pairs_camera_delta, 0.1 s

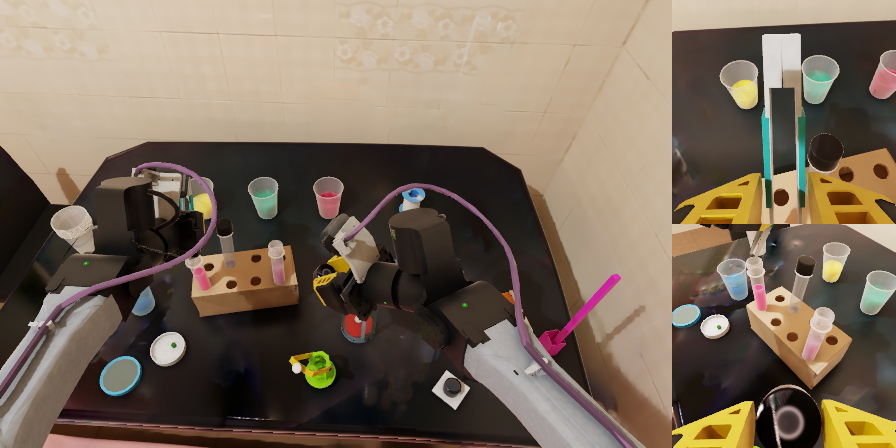R -12 74 629, -75 -5 66, 53 -65 55, 30. L -251 -9 712, 6 -30 95, 100 5 -4, 19. Camera 788, 0 -64 -77

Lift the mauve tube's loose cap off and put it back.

R: position x=+0 y=+0 z=+0 grip=-30 | L: position x=-2 y=-11 z=-18 rotation rx=-1.1 ry=-0.1 rz=+0.0 grip=+1
